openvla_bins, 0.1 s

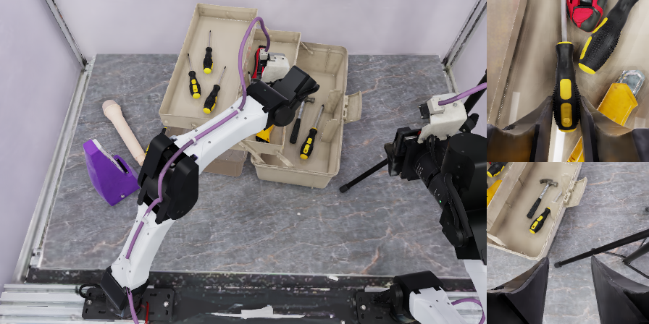R 299 -35 766, -14 -63 76, 99 -15 6, 46. L 33 -132 1015, -22 -34 91, 97 1 24, 24. Camera 962, -3 -50 -87

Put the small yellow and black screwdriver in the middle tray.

128 128 128 128 128 128 131 128 128 129 128 128 128 0
